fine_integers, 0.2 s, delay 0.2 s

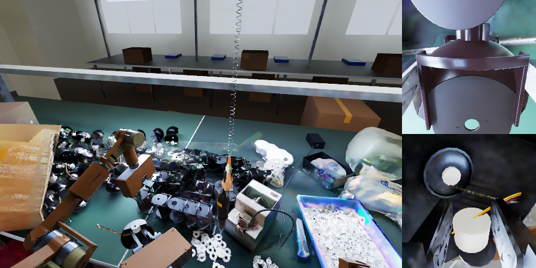R 572 193 181, 71 70 -10, -69 72 11, 21. L 790 244 92, -5 -14 -99, -95 33 0, 58. Base. Camera 248 -1 713, 86 2 -52, 2 -100 -1
57196,19264,18120,-5562,16183,6687,2066,78992,24356,9161,17507,-24529,1282,5832,0,0,0

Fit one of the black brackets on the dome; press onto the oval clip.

57190,19271,18126,-5557,16184,6696,0,78976,24562,9265,17499,-24527,1246,4958,0,0,-1
